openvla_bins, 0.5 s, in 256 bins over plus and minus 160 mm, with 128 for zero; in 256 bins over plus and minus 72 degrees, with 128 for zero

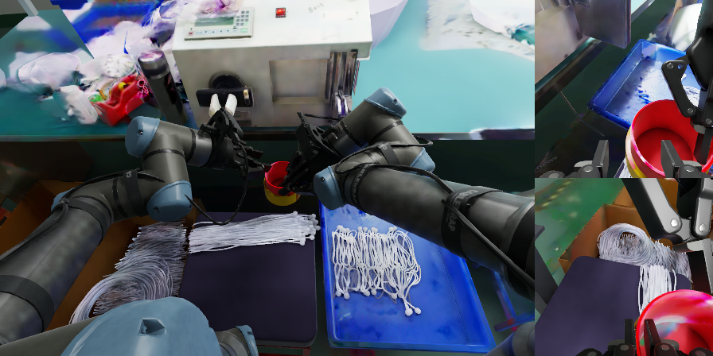R 40 27 744, -67 56 49, -19 -77 61, 11. L -13 -42 757, 73 11 68, 44 69 -58, 47. Camera 700, -9 -61 -79

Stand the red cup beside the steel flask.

128 128 128 128 128 128 0 149 131 147 128 128 128 128
